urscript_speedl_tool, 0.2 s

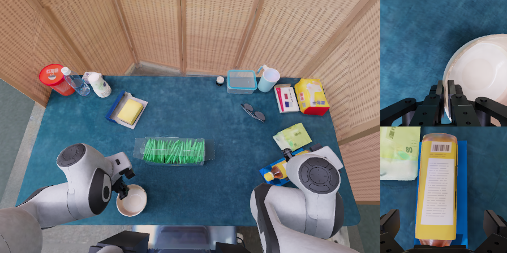R 381 680 111, 38 91 19, 44 1 -90, 85. L -246 777 50, 11 98 -18, 57 -21 -79, 4. Camera 841, 1 93 37, 100 -1 0

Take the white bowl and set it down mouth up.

speedl(in_tool([0.002, -0.002, 0.088, -0.03, 0.02, 0.00]), a=5) # right
rq_move(1) # right
speedl(in_tool([0.002, 0.000, 0.000, -0.01, 0.00, 0.00]), a=5) # left
rq_move(245) # left
